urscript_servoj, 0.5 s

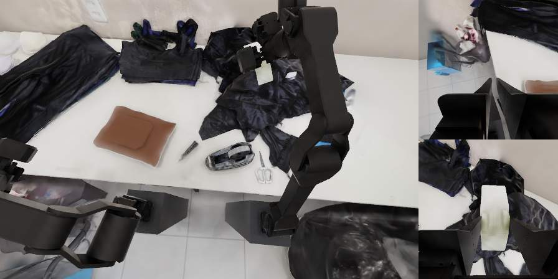R joints 10 118 129 -67 -2 -15, 496 -134 253, 55 14 -82, 40 -91 12, 43. L joints 79 66 72 -67 0 0, 52 493 229, 10 49 -87, 98 -19 0, 9. Camera 39 -2 667, 36 2 -93, 9 -100 1
servoj([0.1775, 2.0543, 2.2531, -1.1693, -0.0339, -0.2629]) # right
rq_move(127) # right
servoj([1.3767, 1.1465, 1.2625, -1.1611, 0.0046, 0.0009]) # left
rq_move(229) # left

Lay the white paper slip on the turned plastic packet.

servoj([0.6408, 2.2021, 2.2319, -0.9403, -0.0151, -0.2467]) # right
rq_move(255) # right
rq_move(228) # left
